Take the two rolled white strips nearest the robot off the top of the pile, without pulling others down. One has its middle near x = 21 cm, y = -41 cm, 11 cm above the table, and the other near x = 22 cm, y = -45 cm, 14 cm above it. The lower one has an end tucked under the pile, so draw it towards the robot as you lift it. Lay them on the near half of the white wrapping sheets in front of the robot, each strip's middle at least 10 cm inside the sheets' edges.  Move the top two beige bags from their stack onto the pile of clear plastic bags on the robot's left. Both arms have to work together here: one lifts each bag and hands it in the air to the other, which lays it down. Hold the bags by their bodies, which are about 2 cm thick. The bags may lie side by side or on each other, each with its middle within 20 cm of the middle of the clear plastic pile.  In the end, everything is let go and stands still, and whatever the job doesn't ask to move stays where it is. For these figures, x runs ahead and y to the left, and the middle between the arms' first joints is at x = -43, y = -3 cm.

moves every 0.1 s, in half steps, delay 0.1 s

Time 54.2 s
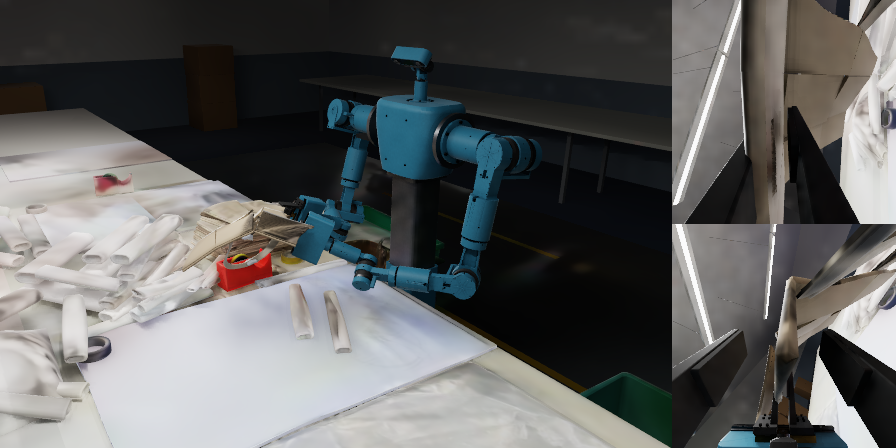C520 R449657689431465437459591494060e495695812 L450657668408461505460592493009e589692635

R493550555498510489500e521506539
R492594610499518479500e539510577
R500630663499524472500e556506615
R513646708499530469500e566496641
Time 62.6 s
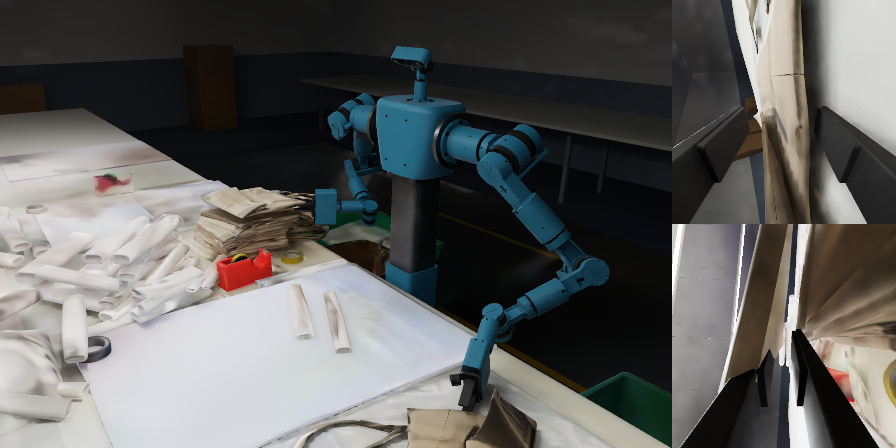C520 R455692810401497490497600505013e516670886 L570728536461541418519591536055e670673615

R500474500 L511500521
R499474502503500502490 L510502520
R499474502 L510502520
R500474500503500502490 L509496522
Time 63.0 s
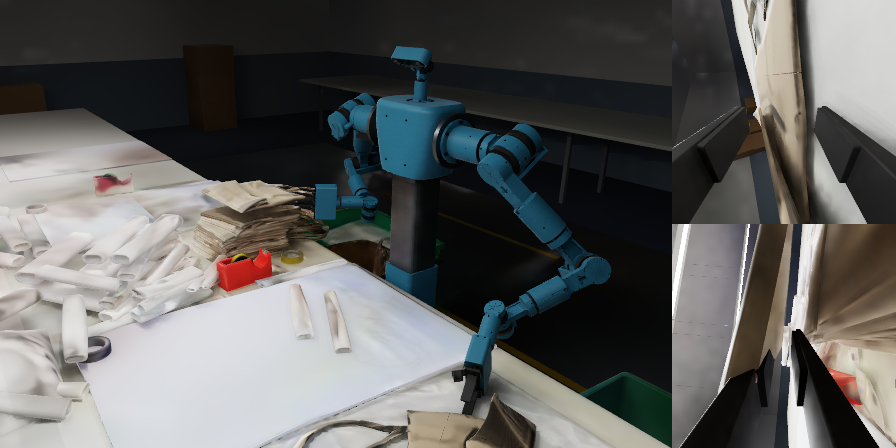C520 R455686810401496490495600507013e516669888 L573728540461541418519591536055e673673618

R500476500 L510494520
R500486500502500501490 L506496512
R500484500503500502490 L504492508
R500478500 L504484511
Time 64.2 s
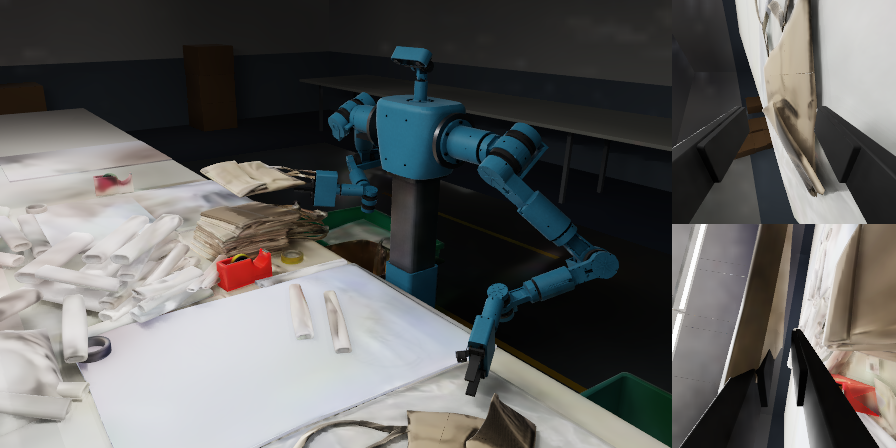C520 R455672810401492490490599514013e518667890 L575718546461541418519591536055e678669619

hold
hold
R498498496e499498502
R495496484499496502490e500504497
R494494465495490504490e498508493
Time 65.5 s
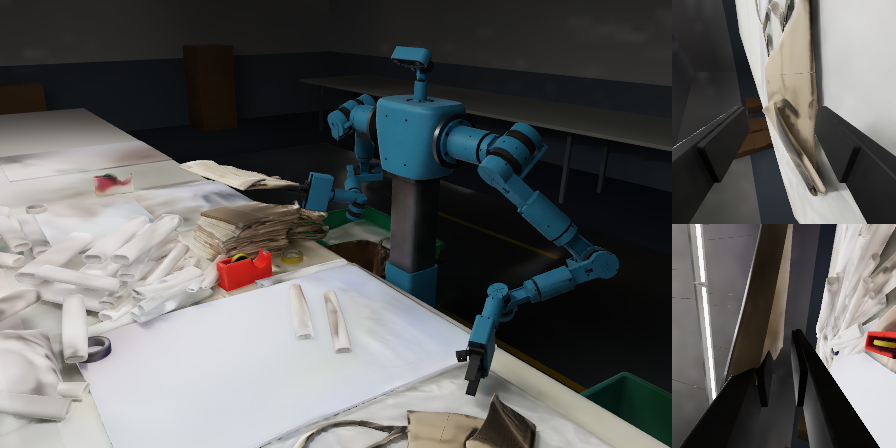C520 R451662774412474461475597492013e517677878 L575718546461541418519591537055e678669619

R498466380493470512490e492540444
R501468380496468512490e490538440
R501472383499468512490e489536439
R501478386501470508490e487534435
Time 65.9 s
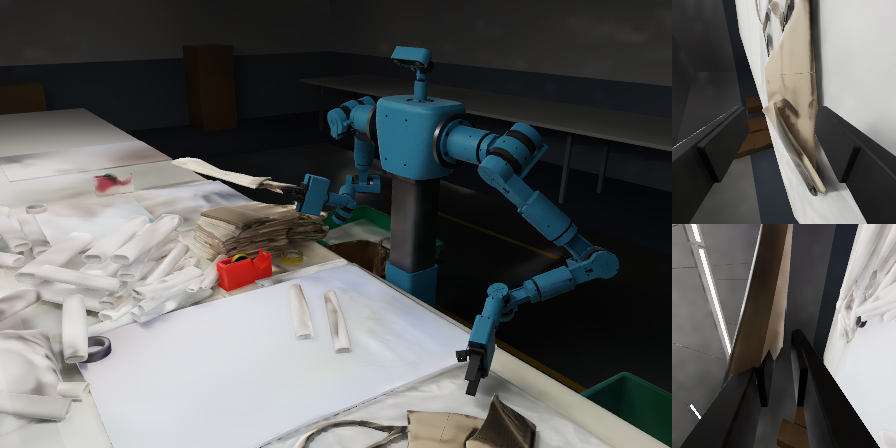C520 R451656751425466444470594482013e516684868 L575718546461541418519591537055e678669619

R500484387504472508490e485534431
R501490390507474508490e486530429
R499494399509474504490e485526431
R497500405510476500490e485524431
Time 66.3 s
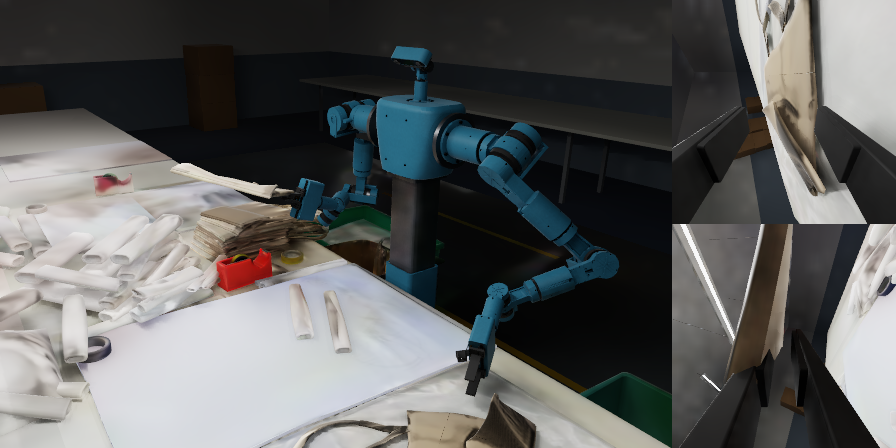C520 R453654724443465425470593480013e512692853 L575718546461541418519591537055e678669619

R494506412511480498490e485520431
R494510418514480498490e484516432
R493512427514482498490e484514438
R490514434514486495490e486510439
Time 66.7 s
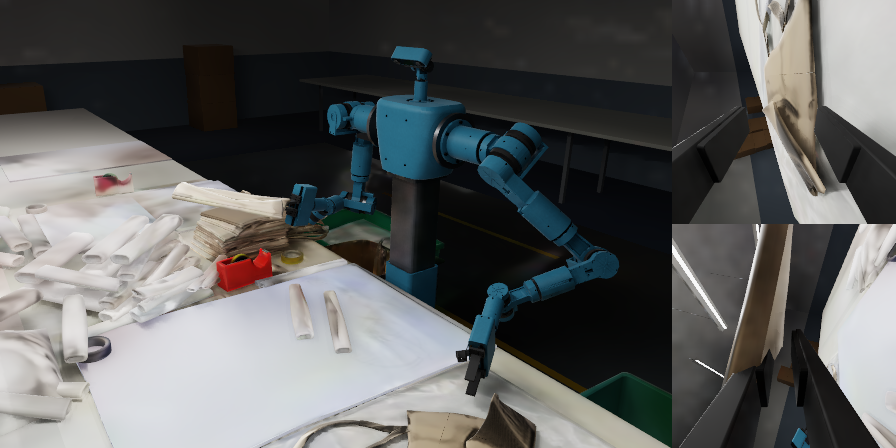C520 R452657705456475414474595485013e509696839 L575718546461541418519591537055e678669619

R491516443512488494490e488508443
R492514451512490494490e483504452
R494516458512490494490e487504458
R493512467509492494490e491502463
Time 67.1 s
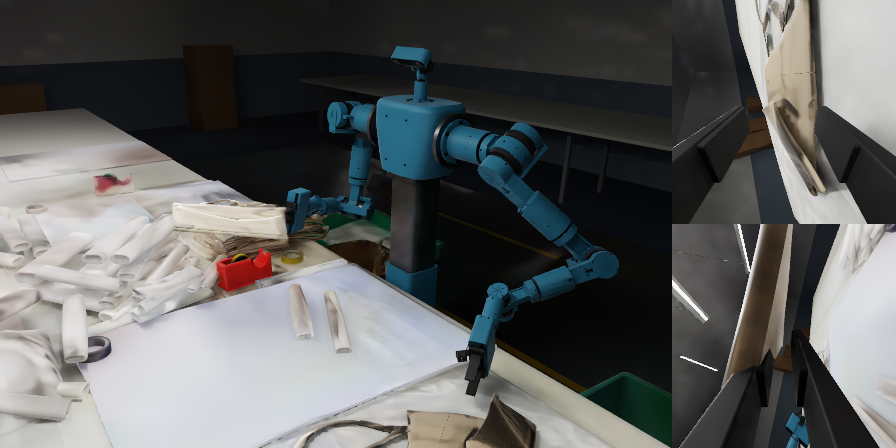C520 R451661694463485408479597492013e507697829 L575718546461541418519591537055e678669619

R494510475506494495490e495502471
R495506484505496496490e496500479
R497504490e497500488
R498500496e499500494
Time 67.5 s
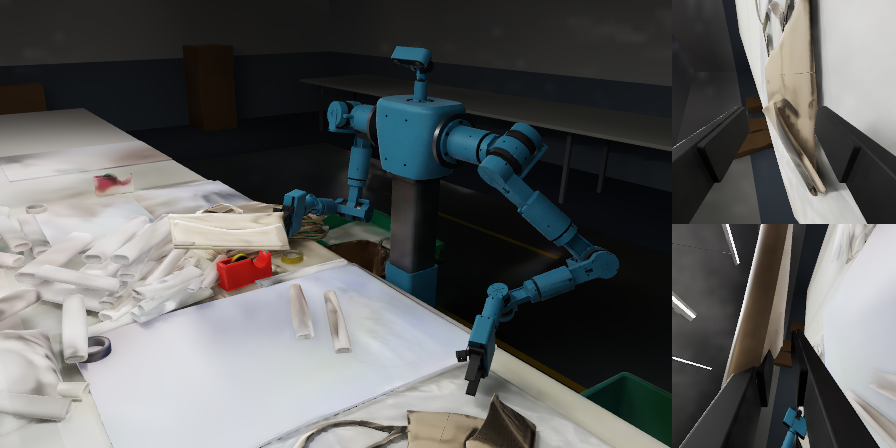C520 R450664689468492406482598498013e505698823 L575718546461541418519591537055e678669619

hold
hold
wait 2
L482502511499504502500e494508505
L429508544500516507500e474530515
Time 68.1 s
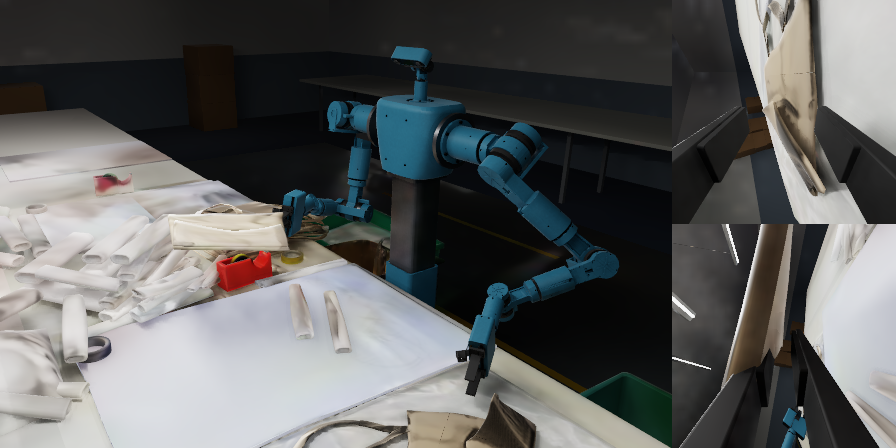C520 R450664688467492406482598498013e505698822 L575718546460541418519591536055e677670620

L358508588499530514500e446556525
L292496636497544523500e413576532
L240466687495558529500e384586537
L215424733489566534500e358584538
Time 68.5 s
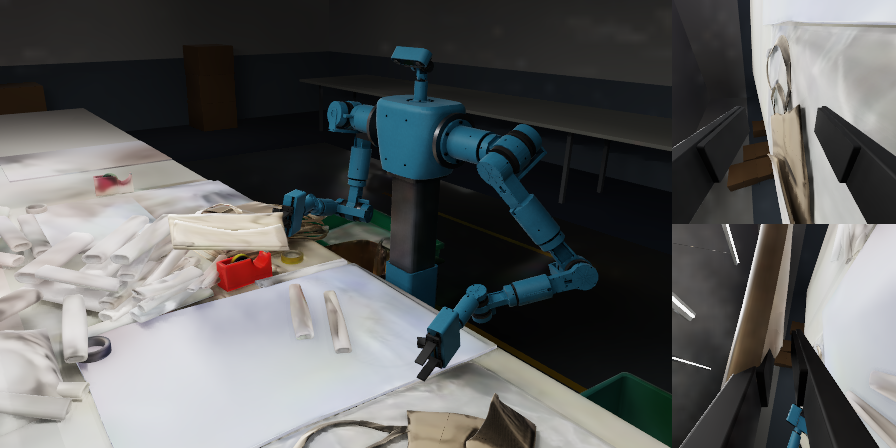C520 R450664688467492406482598498013e505698822 L540718569435533432517594529055e665681624

L333442644491538521500e409548521
L340416665487542523500e401538521
L287360761478564536500e355544528
L366396674486542525500e400526519
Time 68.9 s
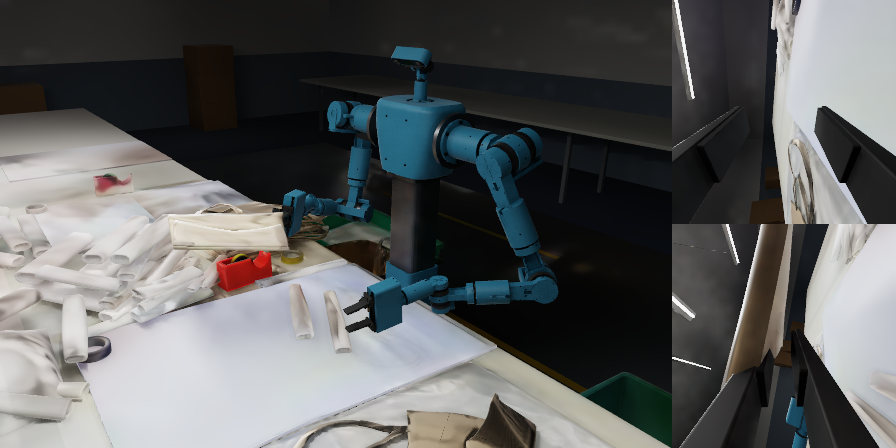C520 R450664688467492406482598498013e505698822 L503706604412516455509598518055e645692630

L400394668483538522500e407516517
L390360728474550531500e379512521
L413362715477546530500e381506521
L455416629484526518500e428500513
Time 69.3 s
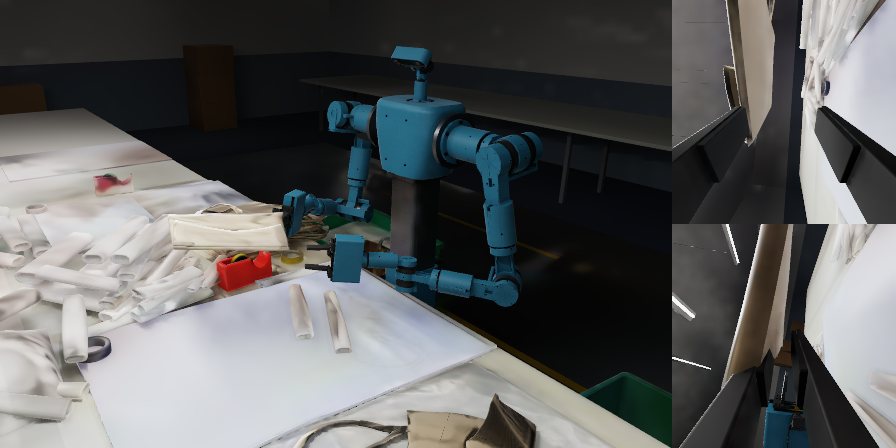C520 R450664688467492406482598498013e505698822 L472675655401489494489599501055e619697635

L485468546494508508500e472500504
L498494509
hold
hold
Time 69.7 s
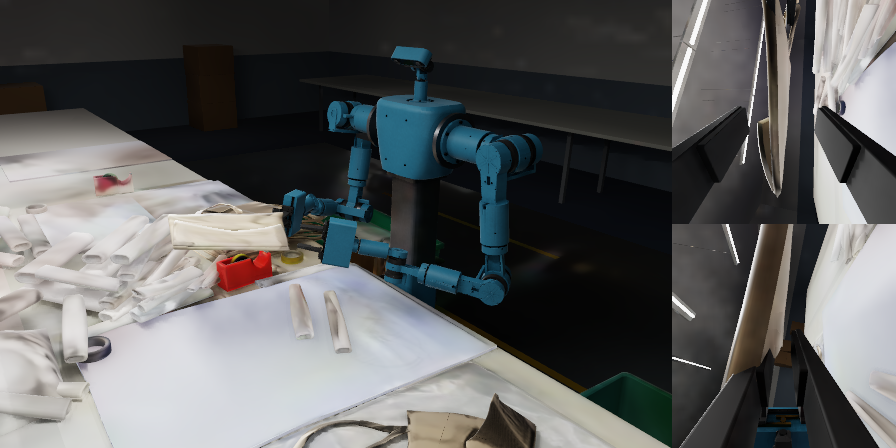C520 R450664688467492406482598498013e505698822 L468667666401483503483598497055e609697636

hold
L459494501e460496503
L385478503e389484514
L371464505e374476517
L435472503e434484510
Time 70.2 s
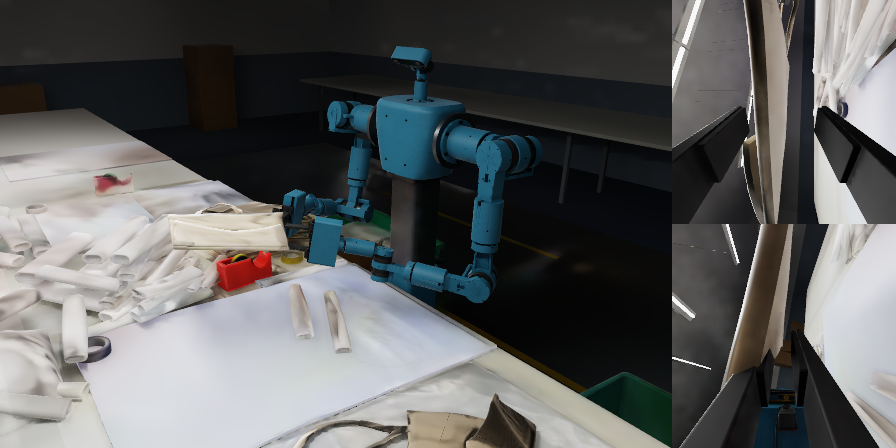C520 R450664688467492406482598498013e505698822 L454665667401483503483599497055e599696637

L486492502
hold
hold
hold
L498500499500500500460
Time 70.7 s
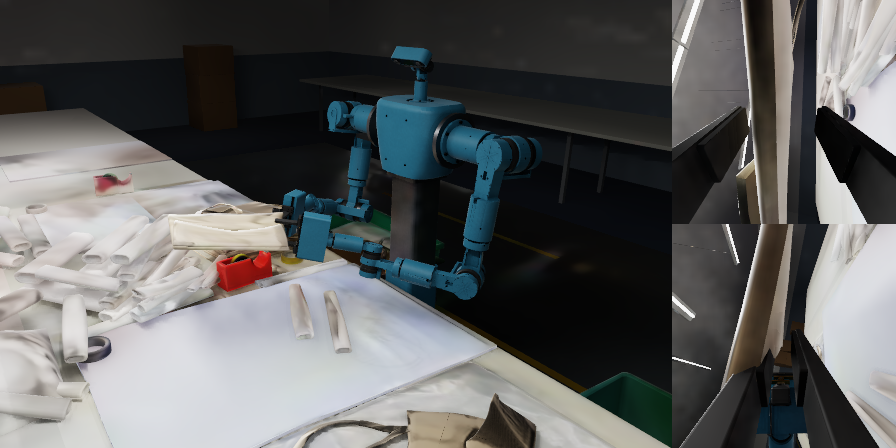C520 R450664688467492406482598498013e505698822 L449663667402483503483598497055e592694638

L497500500500500500460
L497498500500500500460
L498498499500500500473
L500500500500500500486
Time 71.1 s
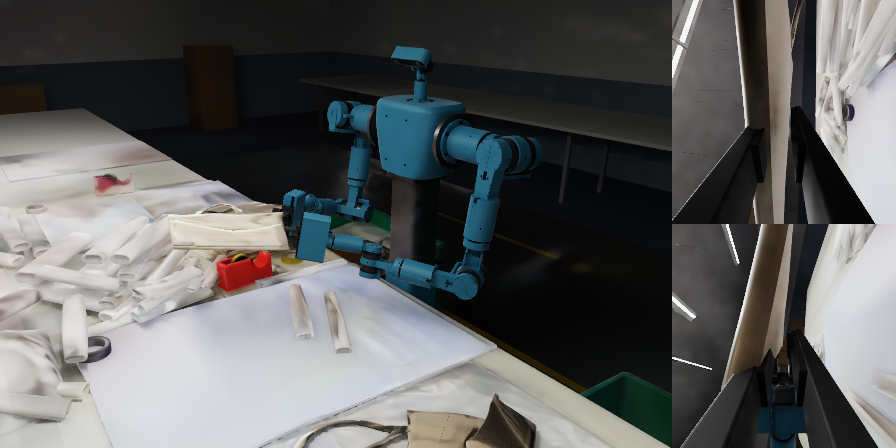C520 R450664688468492406483598497012e505698822 L448664667401483503483599497014e592694638

L500500500500500500488
L500500500500500500488
R502500501500500500540 L500500500500500500488
R502500501500500500540
R502500501500500500539
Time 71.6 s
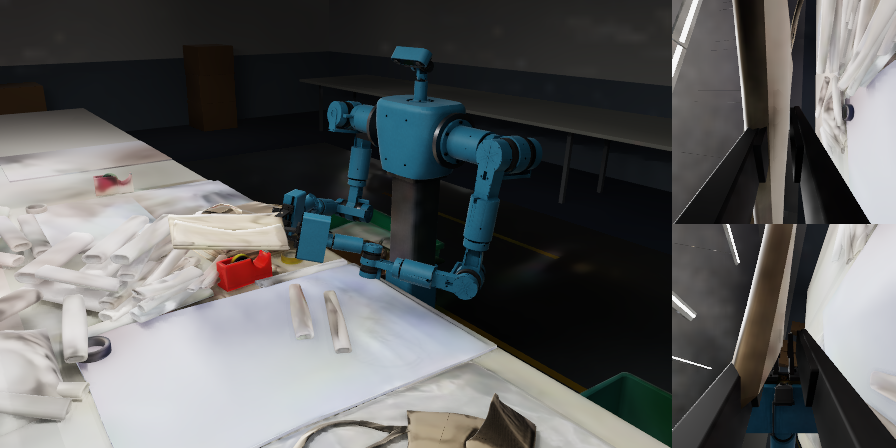C520 R450664688468492406482598497028e505698822 L448664667401483503483599497013e592694638

R500500500500500500523
R500500500500500500508
hold
hold
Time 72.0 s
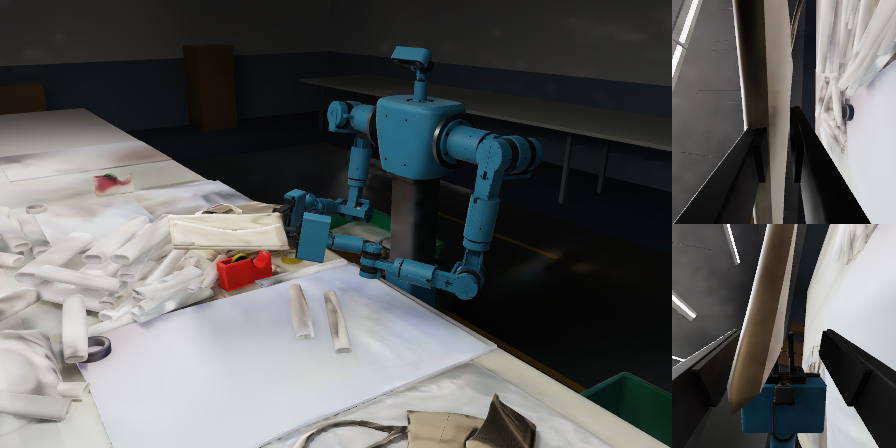C520 R450664688468492406482598497059e506697825 L448664667401483503483599497013e592694638

R506506532e506498535
R526516598e515490612
R546518641e523474668
R547514613e518468642
R525508549e507482563
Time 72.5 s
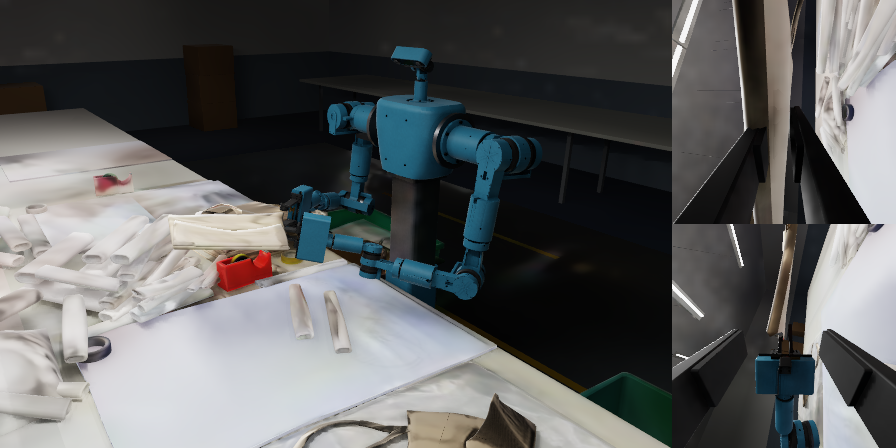C520 R456665708467491406482598497059e509695843 L448664667401483503483599497013e592694638

R506506509
hold
hold
hold
L506516472502494497490e512502497
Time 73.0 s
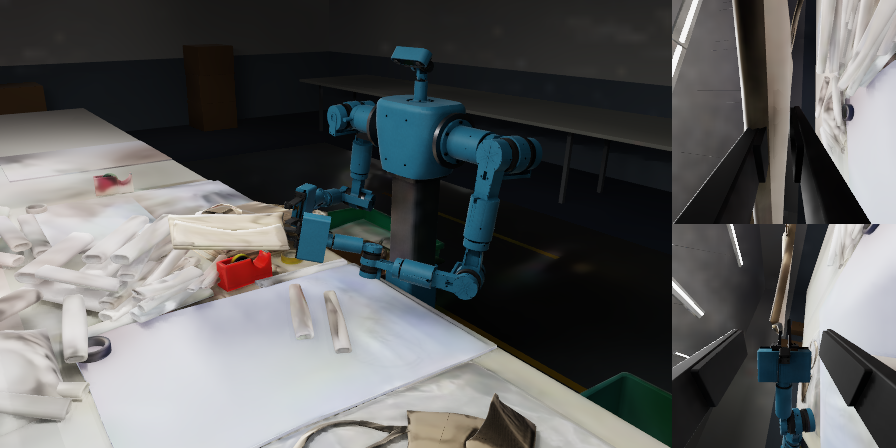C520 R458665712467491406482598497059e509693850 L448664667401483503483599497013e593694638

L527556395509476492490e546510492
L567608300518454486490e590518490
L625648223523436480490e631518489
L590596325512460487490e588510494
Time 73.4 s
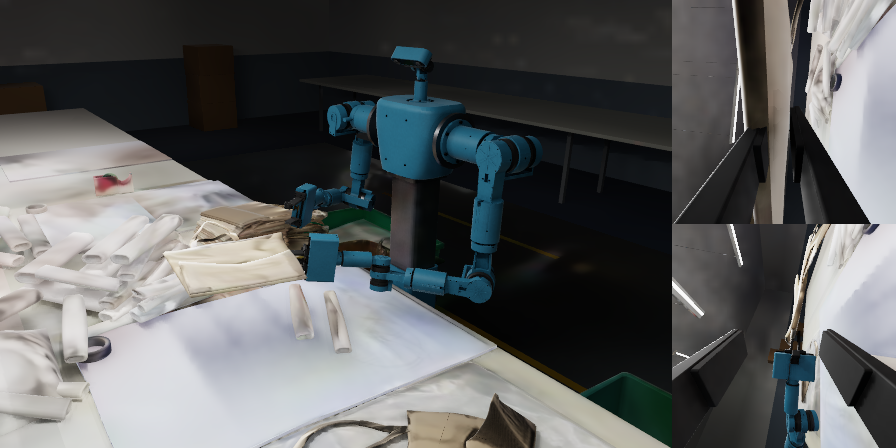C520 R458665712467491406482598497059e509693850 L459679636403492477490599504013e604696637

L633594312510454487490e600502493
L737616213509424484490e651494489
L673580312503450490490e606492493
L693548335498454493490e605482494
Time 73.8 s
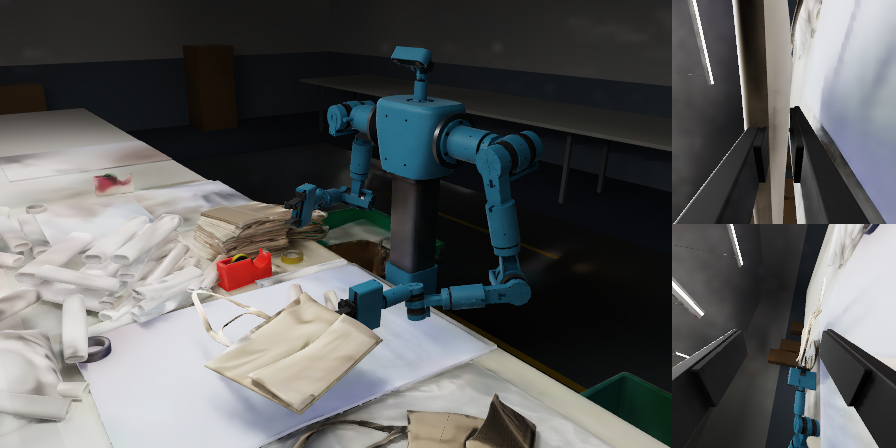C520 R458665712467491406482598497059e509693850 L493701589421503439497600509013e630696635

L790530276492432494490e643464490
L698514361492456494490e596472492
L676486397488464496490e580468493
L727458376483454500490e600456491
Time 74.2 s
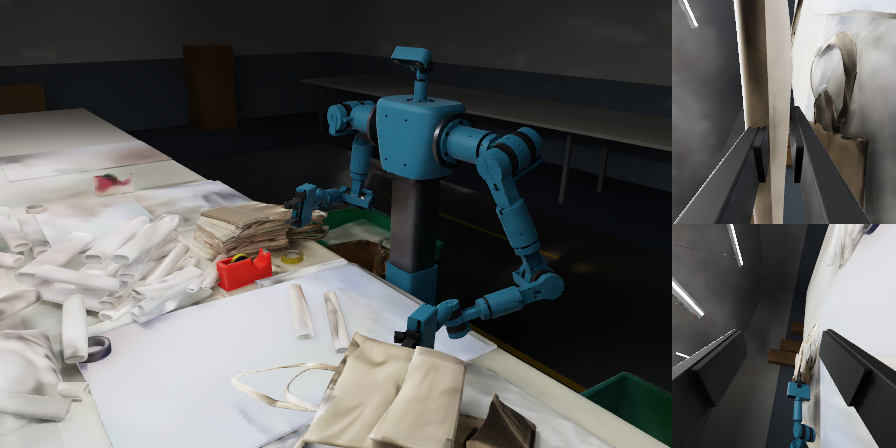C520 R458665712467491406482598497059e509693850 L538705555448501415498600503013e651691634

L708446394480462500490e593452490
L618458447486480499490e555470494
L544482481494492498490e520488497
L507498498
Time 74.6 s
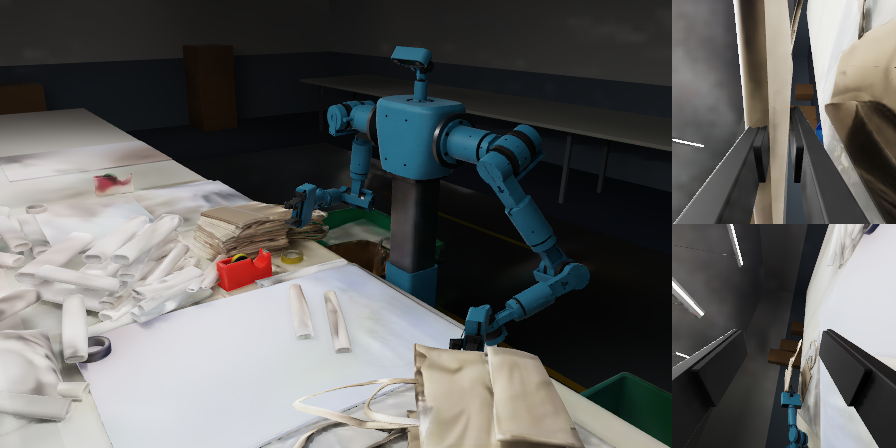C520 R458665712467491406482598497059e509693850 L571696538468492406498600492013e665684632

hold
hold
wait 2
L497530500508506499490e508494496
L495602506524516498490e521482486
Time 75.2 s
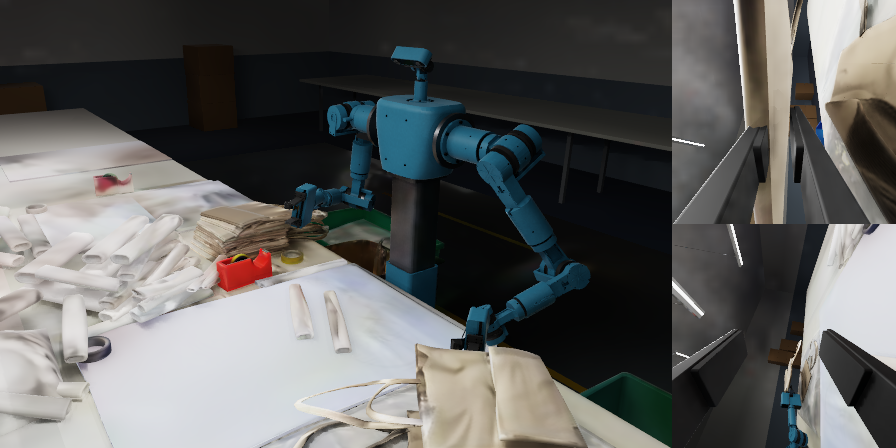C520 R458665712467491406482598497059e509693850 L572697537467492406498600493013e666683632

L506650515537520498490e530474477
L514626515531514496490e526478482
L510554507512506497490e512490491
L503508500
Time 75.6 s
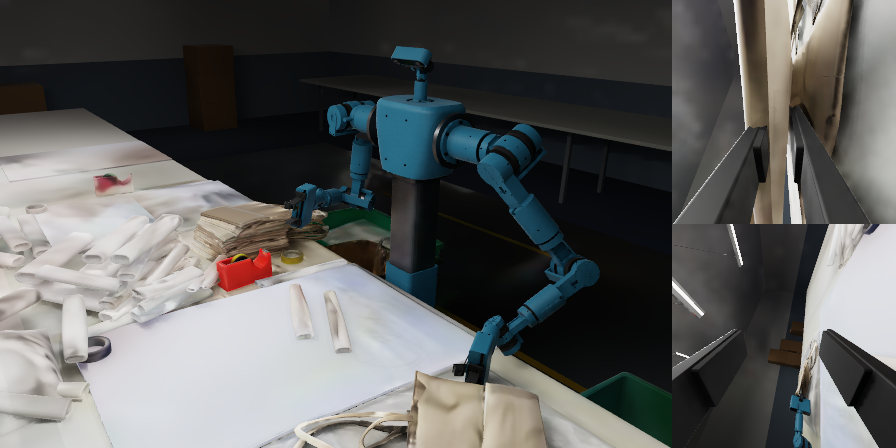C520 R458665712467491406482598497059e509693850 L573720540458512410500599513013e670680629

hold
hold
hold
hold
L499500502500500500540
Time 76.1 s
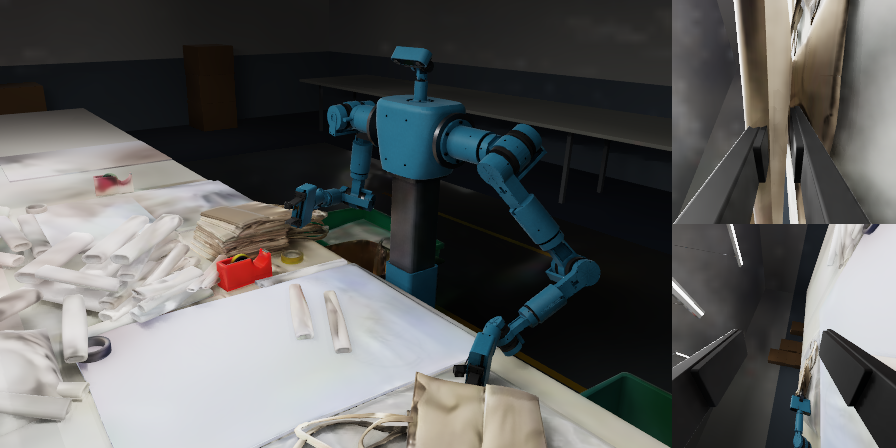C520 R458665712467491406482598497059e509693850 L573721540457512411500599514013e671679628

L500500503500500500540
L502500501500500500540
L500500500500500500535
L499500502500500500519
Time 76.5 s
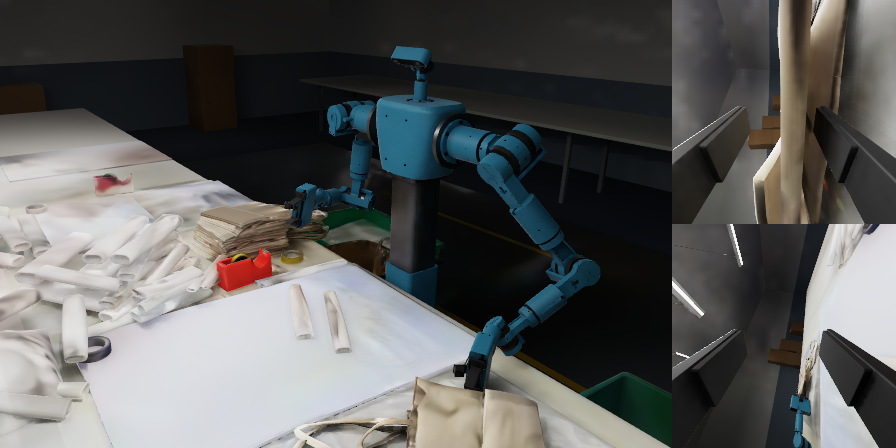C520 R458665712467491406482598497059e509693850 L573721540457512411500599514060e671679628

hold
hold
hold
L506502509502500497500e506498505
L517502533508500493500e523492520
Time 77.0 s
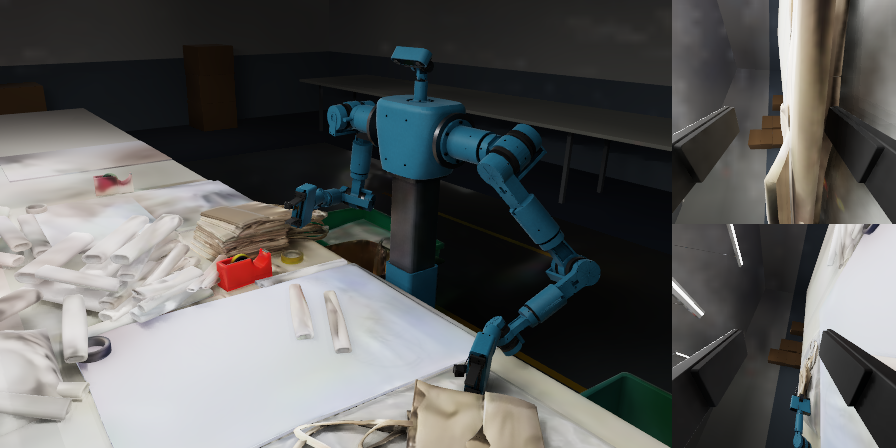C520 R458665712467491406482598497060e509693850 L573721541457513411501599514072e672679629

L530504560514500488500e541484536
L538506579518500483500e552476544
L541504581520502483500e552472544
L536502572518502486500e547472538
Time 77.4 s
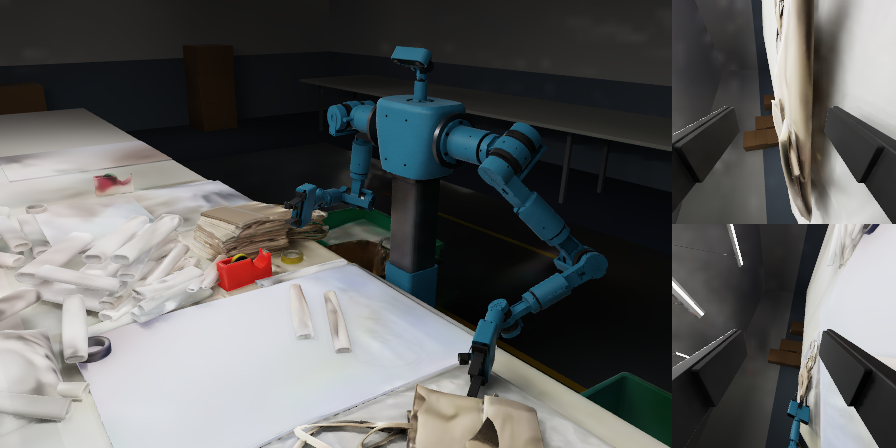C520 R458665712467491406482598497060e509693850 L579721553459526413511597523072e679676635

L525500547512502491500e531482526
L510502520505502496500e513492512
L504502505
hold
